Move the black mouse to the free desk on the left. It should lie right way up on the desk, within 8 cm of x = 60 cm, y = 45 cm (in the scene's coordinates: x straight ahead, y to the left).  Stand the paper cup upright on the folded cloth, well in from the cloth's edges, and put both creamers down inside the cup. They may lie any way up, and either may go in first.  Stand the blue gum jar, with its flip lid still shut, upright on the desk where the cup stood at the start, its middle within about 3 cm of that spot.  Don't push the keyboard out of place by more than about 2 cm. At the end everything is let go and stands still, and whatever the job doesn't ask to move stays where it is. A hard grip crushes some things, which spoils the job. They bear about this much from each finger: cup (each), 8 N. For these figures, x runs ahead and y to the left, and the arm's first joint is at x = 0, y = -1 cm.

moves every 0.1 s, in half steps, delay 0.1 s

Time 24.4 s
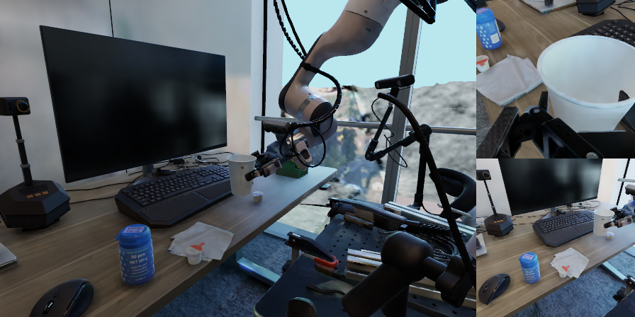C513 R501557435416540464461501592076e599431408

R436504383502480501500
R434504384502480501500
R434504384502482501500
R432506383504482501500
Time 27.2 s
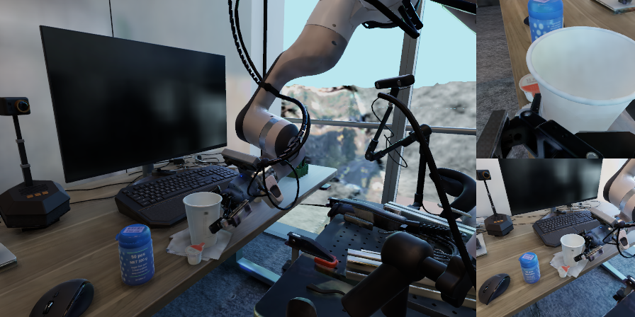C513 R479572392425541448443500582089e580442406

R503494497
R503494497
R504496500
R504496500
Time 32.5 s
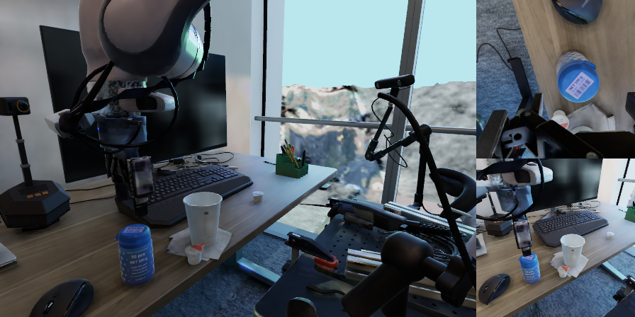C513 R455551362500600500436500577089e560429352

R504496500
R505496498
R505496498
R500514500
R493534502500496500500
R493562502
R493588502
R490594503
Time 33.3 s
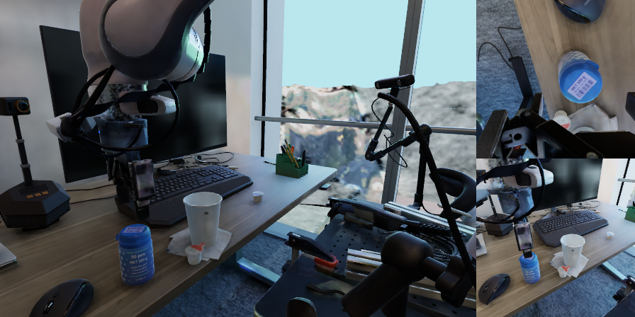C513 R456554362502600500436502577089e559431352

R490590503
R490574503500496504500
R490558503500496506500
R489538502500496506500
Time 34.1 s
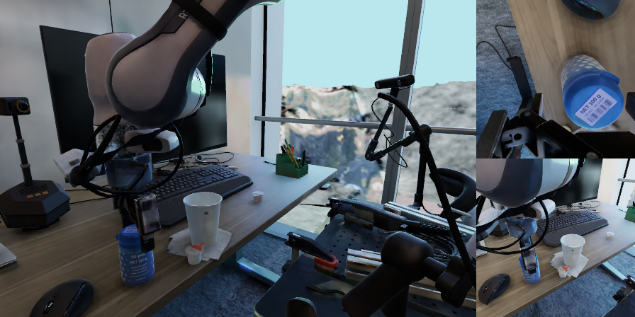C513 R457566362502600500436501577089e555436352

R490514503
R490512503
R495512502
R497508503
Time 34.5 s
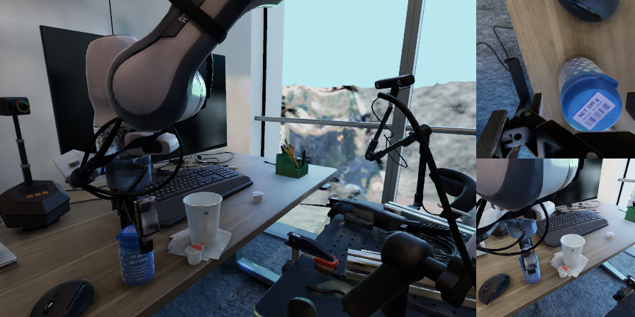C513 R456568362501600500435500576089e554437352

R497502501
hold
R497496501
R497496501
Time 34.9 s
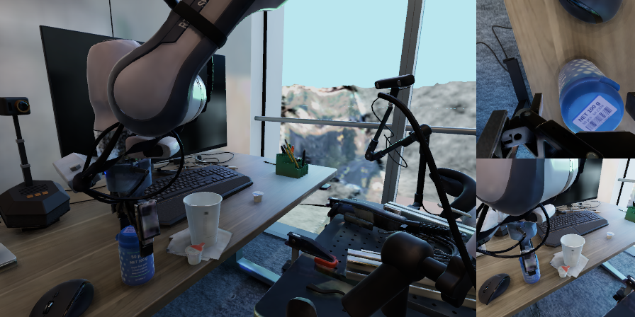C513 R456568362500600500434500575089e554437352

R497496501
hold
hold
hold
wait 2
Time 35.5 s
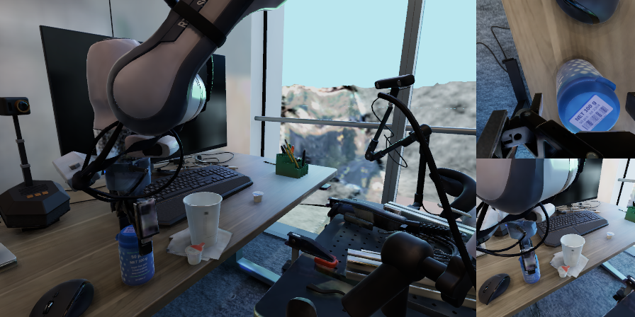C513 R455568362500600501434500575089e554437352

hold
R503500497498500499460
R503500499498500499460
R503500499500500500460
R503500499500500500460
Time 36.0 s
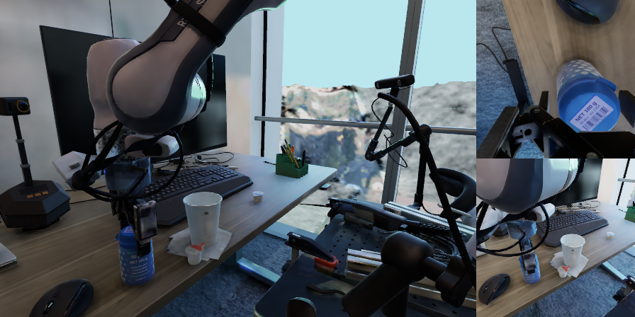C513 R455568362500600500434500575066e554437352

R503500499500500500460
R503500499500500500460
R503500499500500500460
R503500499500500500460
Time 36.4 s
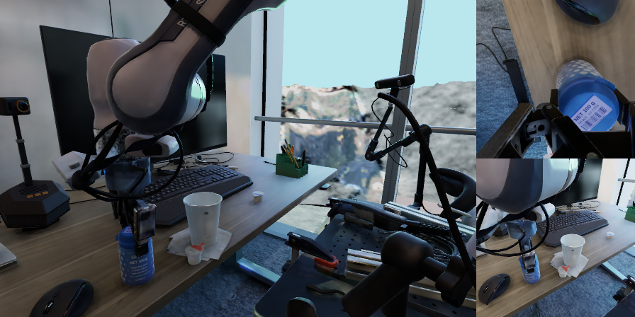C513 R455568362500600500434500575057e554437352

R511480500
R518460498
R520416499
R522376498
R528346511
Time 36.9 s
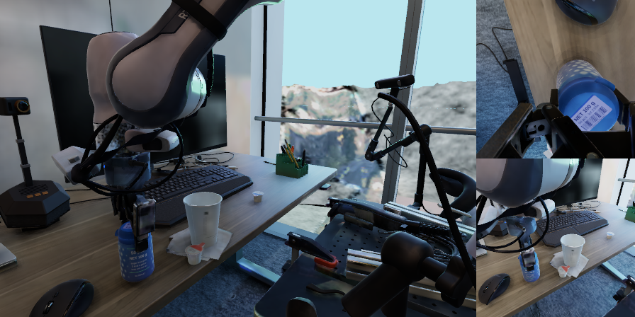C513 R455562362500600500434500575057e557433352

R535334526
R554350564
R570374596
R586410626
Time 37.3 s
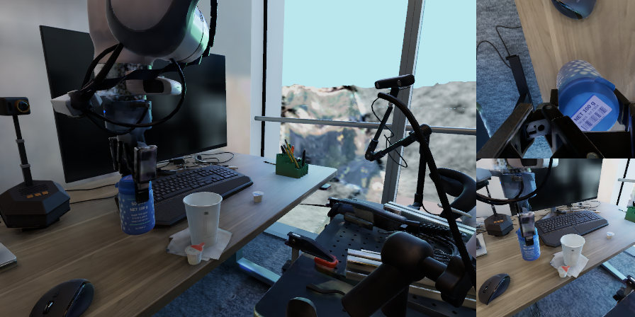C513 R458539368499600500434499575057e566424354

R596436645
R602462652
R604474650
R603486648
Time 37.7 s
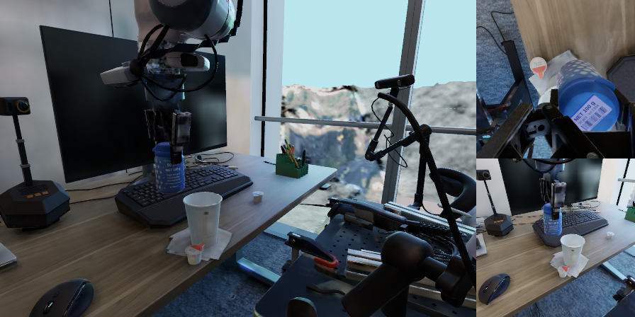C513 R471532392500600500435500576057e574417359

R600490644
R598496644
R594500644
R591506647
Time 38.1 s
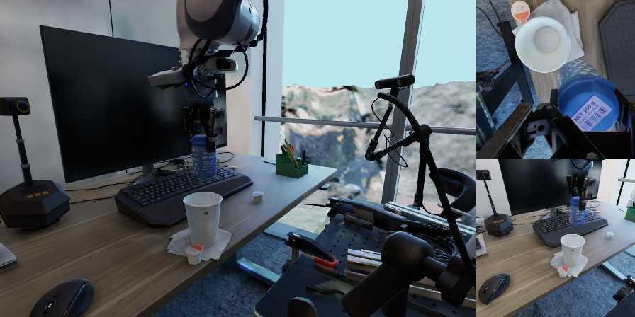C513 R486532416502600499435502576057e580415365

R588508648
R585512649
R583514651
R580522652
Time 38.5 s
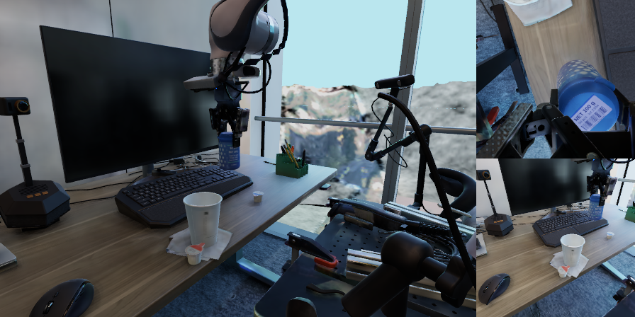C513 R501534438501600499435502576057e583415372

R576530657
R572538661
R568544666
R563556669
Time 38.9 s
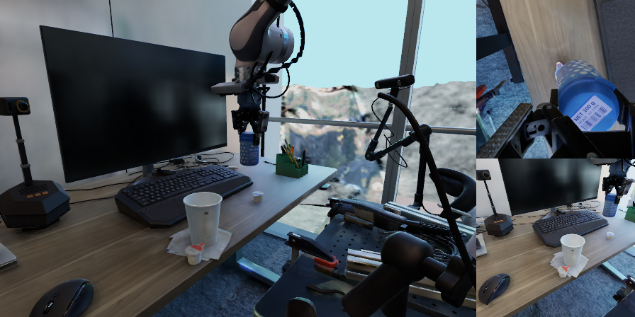C513 R515538460500600498435502576057e584418380

R560564670
R554582663
R549598655
R532608620
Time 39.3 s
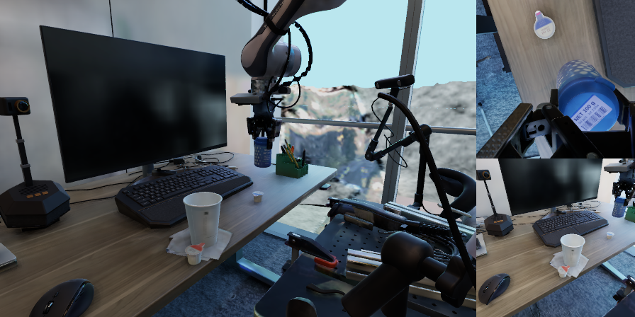C513 R528547482500600498435501576057e581426391

R517614588
R497598551
R487578527
R483554515
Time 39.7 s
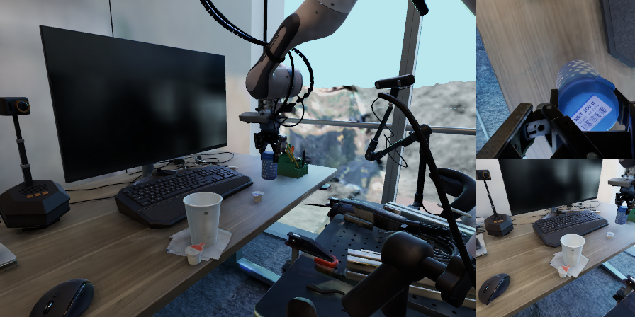C513 R532562490501600499435502576057e578435399

R486538509
R489522511
R491512512
R490506513
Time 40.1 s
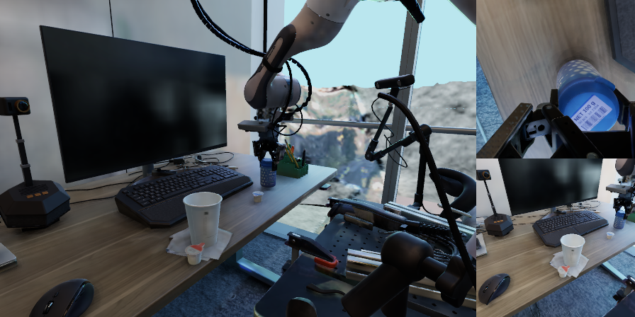C513 R532567490501600499435502576057e576438400

R490504513
R491504512503500503531
R491504512503500503531
R494504510501500503531
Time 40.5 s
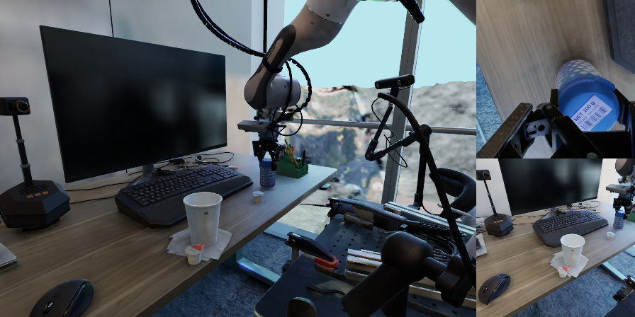C513 R531566491500600500435500576069e576438401

R497504507502500501524
R500504506500500500514
R501504503501500498505
hold
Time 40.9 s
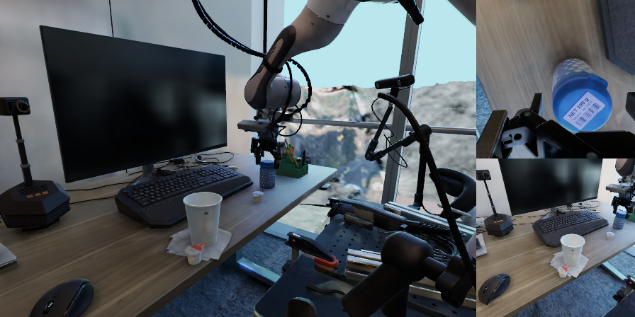C513 R530567492499600500435500576088e577439401

hold
hold
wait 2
R505478493
R508458490
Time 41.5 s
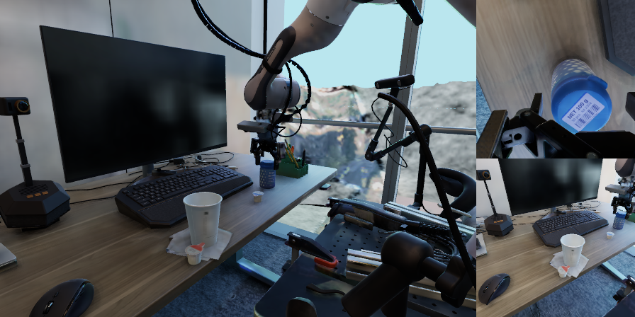C513 R530567492500600500434500575088e577438401

R507426488
R506398485498500499500
R500398461496496499500
R494410440496494499500
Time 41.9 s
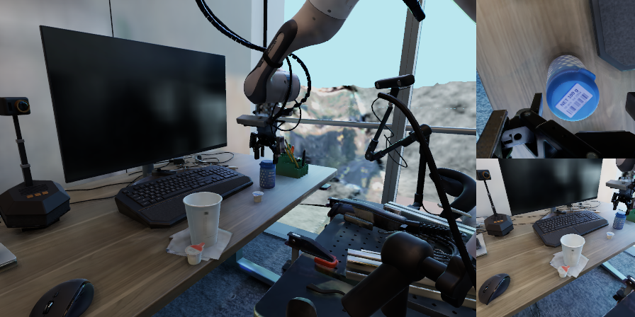C513 R529558493499600501433498574088e578435399

R482454398497484497500
R476496364497476497500
R472540335497468497500
R470568325498464499500
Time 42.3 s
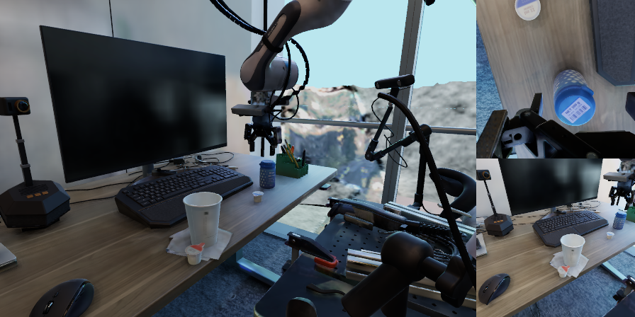C513 R523554480500600501426499567088e578429393

R481586345498466499500
R493594369498470499500
R509580416500480500500
R517570455502488501500
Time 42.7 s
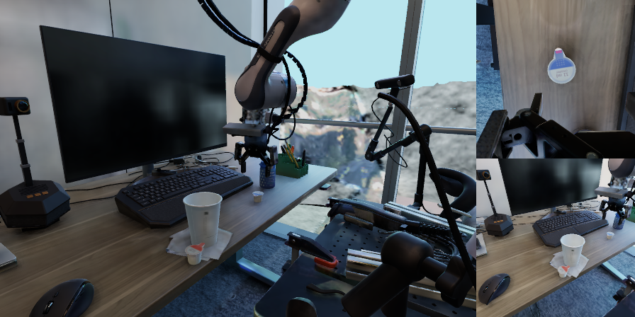C513 R517569459500600499416501555088e575429389

R523554481
R521544491
R516526493
R511512494
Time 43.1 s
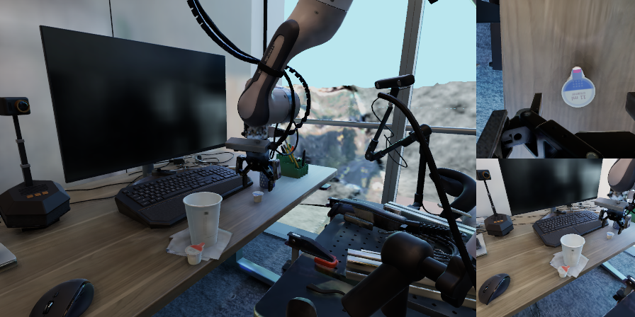C513 R519577457501600501415500552088e573431389

R509502495
R507498494
R507496494
R507496494
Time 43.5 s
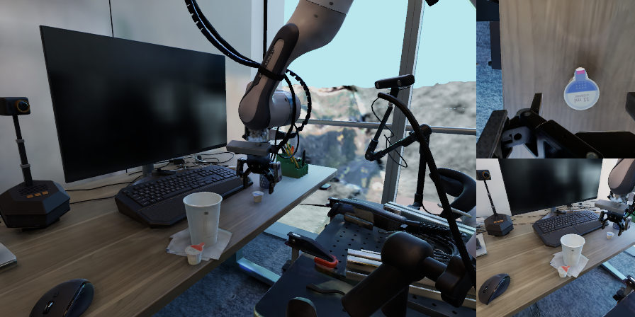C513 R520578457501600501415500552088e573432390

R504494495
R502494494
R500492496
R500494496
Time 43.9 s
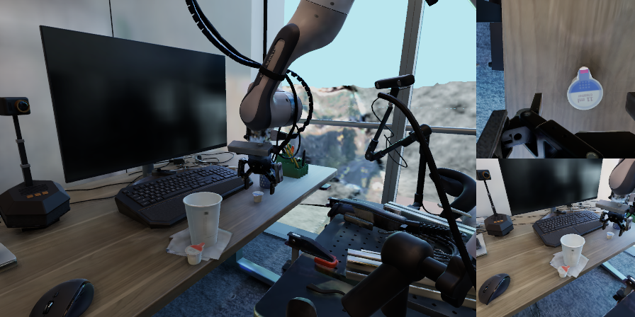C513 R521578456500600500415500552088e573431390

R499496497
hold
hold
hold
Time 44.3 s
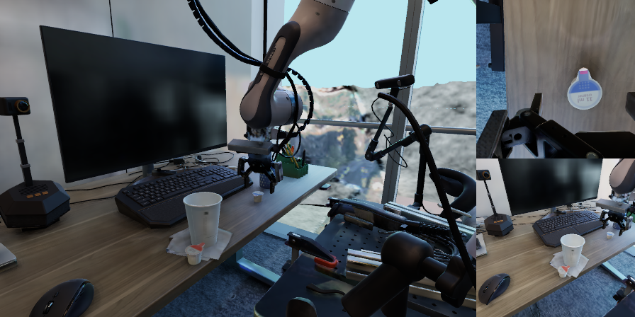C513 R520577456500600500415500553088e573431390

hold
R498506499498500499460
R496510499498500499460
R496510499498500499460
R498510499499500497461
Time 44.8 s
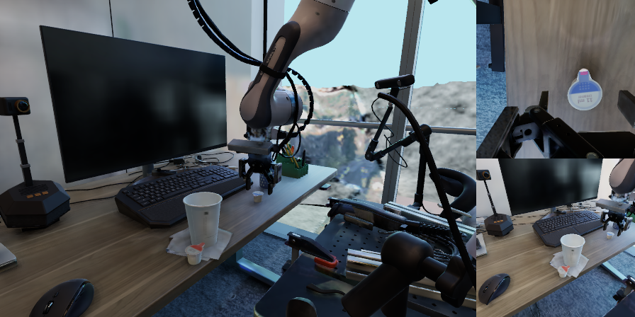C513 R520577456499600500415499553066e573431390

R500510500501500498471
R499510502501500498481
R499510502501500498491
R499508504
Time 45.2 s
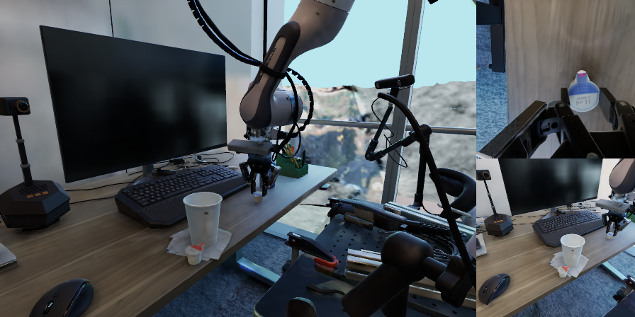C513 R520577455499600500415500553037e573431390

R499508502
R499508504
R501488498
R505470493501498498500
R496436477501486498500
R489404461501474498500
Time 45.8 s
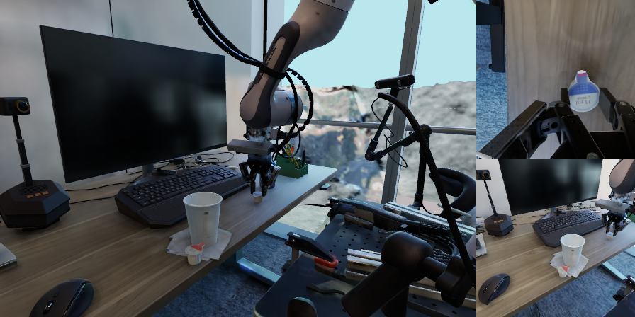C513 R519576455499600500414499552037e574429388

R475382428499452497500
R463372402499438497500
R453384379499422497500
R447398366499414497500
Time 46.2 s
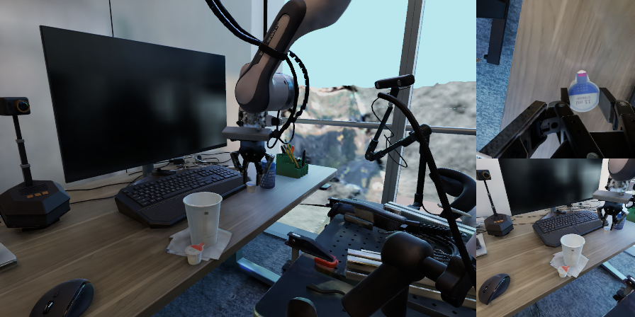C513 R511562445499600500404499527037e577423382

R449418362499408497500
R451430367501406496500
R451438371501406496500
R451440373503406497500
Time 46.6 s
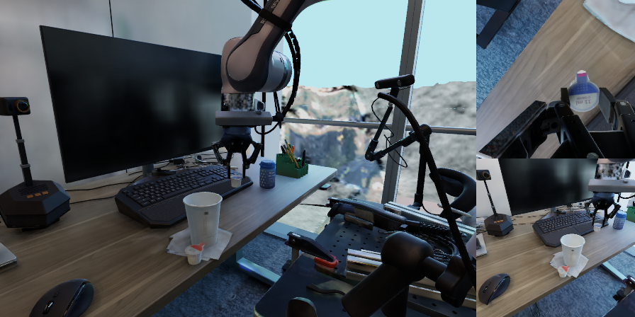C513 R499553424499600499402499480037e581417374

R446440374503408497500
R446438376503412497500
R447446389503426497500
R447454404503440497500
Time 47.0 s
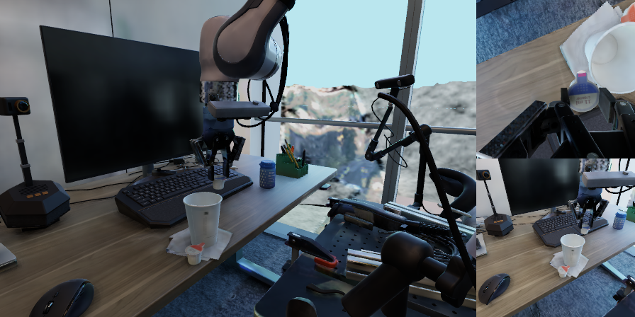C513 R489547402499600498420498440037e581415369

R463476436503458497500
R476496463503470497500
R491502490503482497500
R497502507503490497500
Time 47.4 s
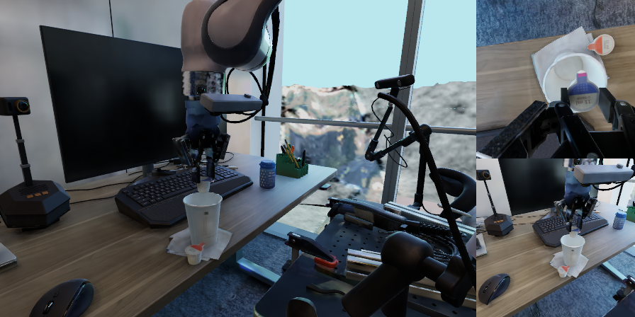C513 R484545392499600498432498427037e581414366

R499498514503494497500
R496496516503496497500
R496494516
R497494514
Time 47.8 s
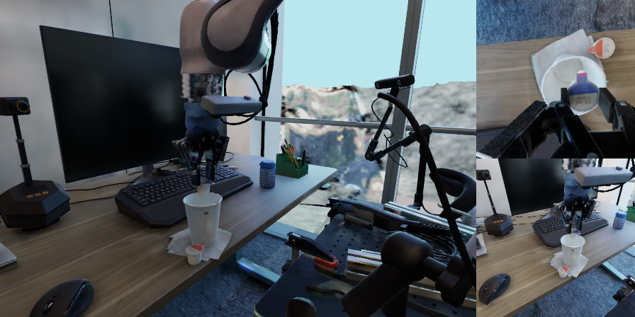C513 R484546392499600499433499425037e580415366

R498496510
R500498506
hold
hold
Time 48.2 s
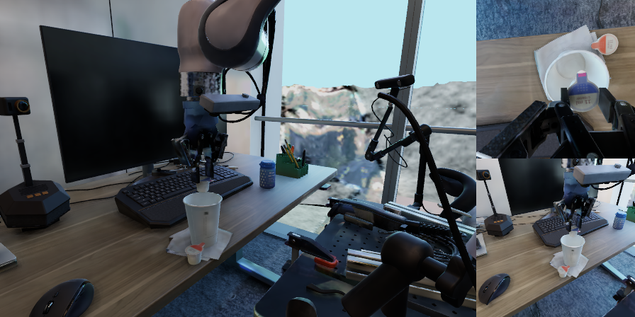C513 R483545394500600500434500425037e580415367

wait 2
R497516501
R493534506
R493554506
R491568507
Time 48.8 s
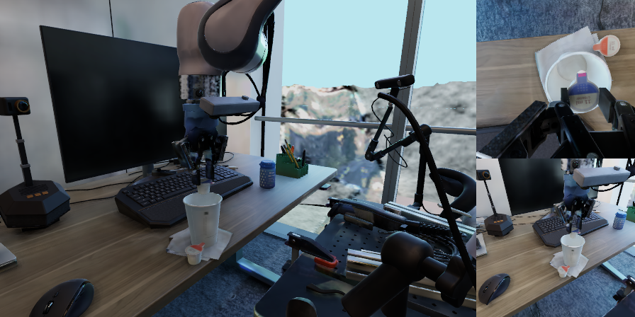C513 R484548393502600499434501425037e578416367

R491574507
R491574505
R492560503
R492548503502502505500
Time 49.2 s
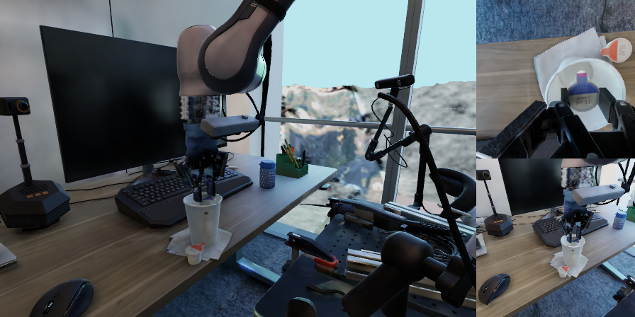C513 R484559394503600499434501425037e573420370

R493536502502502505500
R495530502502502505500
R495518502502502505500
R493510502502502505500
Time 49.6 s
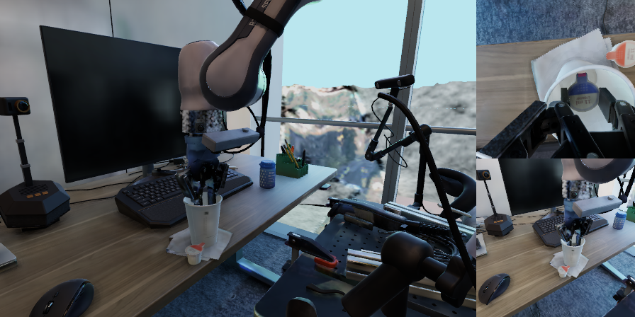C513 R484564394503600498435500424037e571423371

R493504502504502506500
R493500502504502506500
R495500502502504505505
R496500500502504505505
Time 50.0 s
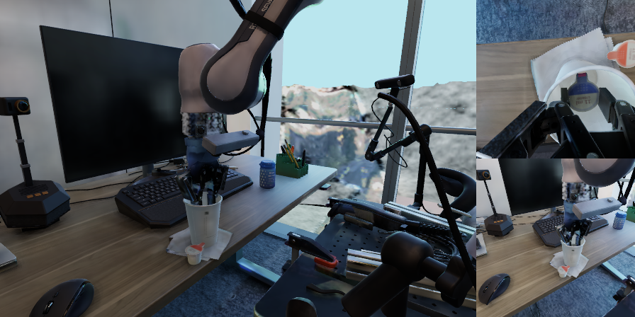C513 R484564394502600499435500424039e570423371

hold
hold
R504502495
R503500497
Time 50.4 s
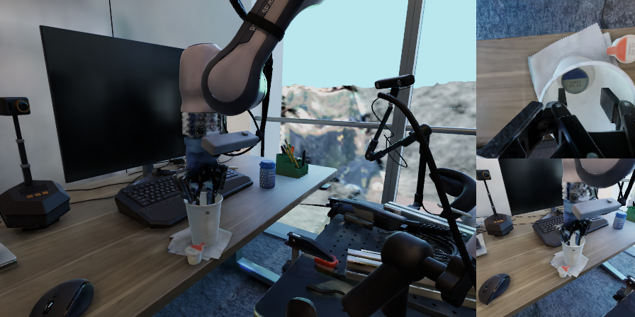C513 R483564394500600500434500425043e570423371

R503498499
R502496501
R502496501
R502496501
R503496499
R503496499
R503496499
R503496499
R503496499
R507478498
R510460495
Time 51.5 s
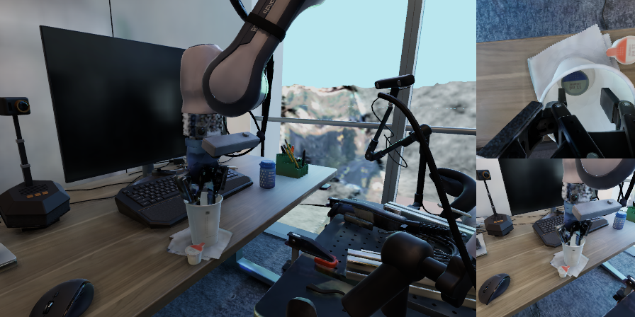C513 R483564394500600500434500425043e571422370

R510436495
R510418495
R505422483501522498500
R500436468500544500500
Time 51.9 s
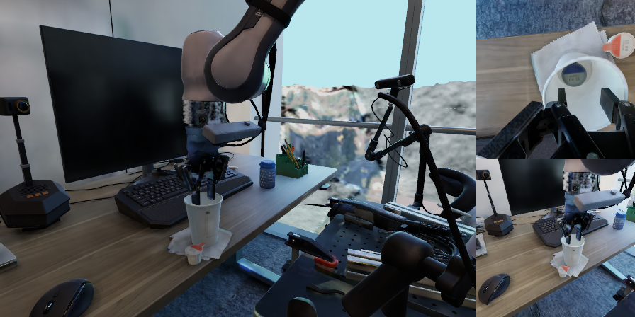C513 R483555395498600502432500427043e575419368

R497462454502560501500
R497482447502568501500
R500498451504572500528
R500504457506574500528
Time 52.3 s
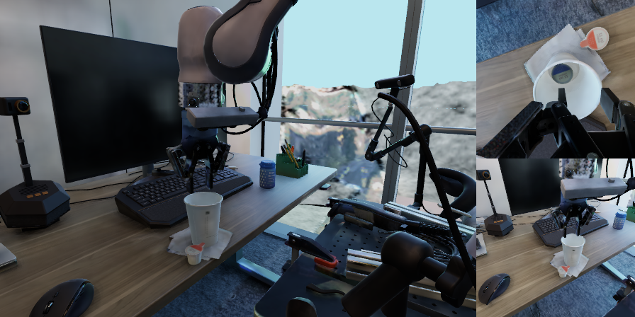C513 R482550388497600504412499452045e577416363

R497506463508574501525
R497506469509574499516
R495508470509574499507
R494510472510574497500
